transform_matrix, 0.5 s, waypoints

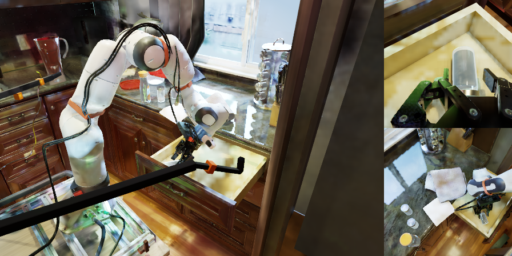R 375 -14 -115, -62 30 -72, 44 90 1, 61. Camera -223 -762 639, 59 62 -51, 73 -69 0
matrix: -0.654 0.436 -0.618 0.375 0.312 0.900 0.304 -0.014 0.689 0.006 -0.725 -0.115; gripper: 0.061

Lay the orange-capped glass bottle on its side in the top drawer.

matrix: -0.791 0.391 -0.471 0.391 0.395 0.914 0.096 0.044 0.468 -0.110 -0.877 -0.011; gripper: 0.087
